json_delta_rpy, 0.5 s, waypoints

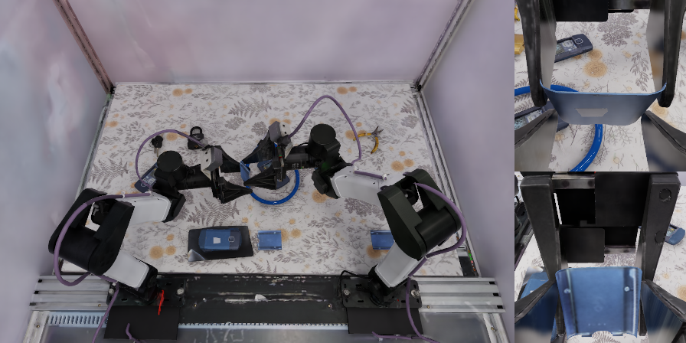R 254 37 216, -13 99 1, 99 13 -2, 58. L 255 41 174, 13 -99 -1, -99 -13 2, 59. Camera -176 -5 950, 50 2 -86, 1 -100 -2

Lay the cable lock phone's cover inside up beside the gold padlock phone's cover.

{"right": {"position": {"x": -6.2, "y": -26.0, "z": -10.5}, "rotation": {"roll": -2.5, "pitch": -0.6, "yaw": -3.7}, "grip": 0.20}, "left": {"position": {"x": -12.7, "y": 42.3, "z": -5.4}, "rotation": {"roll": 1.8, "pitch": 0.3, "yaw": 1.2}, "grip": 1.00}}
